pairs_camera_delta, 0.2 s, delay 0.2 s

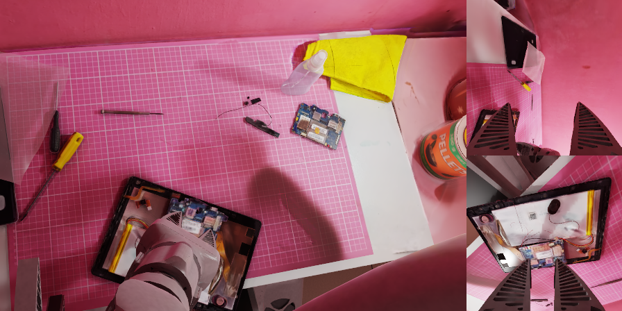R -66 115 678, 5 -13 99, -86 -52 -2, 45. L -224 156 505, -20 -82 54, 12 -57 -81, 119. Camera 739, 18 -23 -96

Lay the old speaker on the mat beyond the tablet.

R: position x=-40 y=+42 z=-24 rotation rx=-15.1 ry=-6.4 rz=+18.0 grip=-25
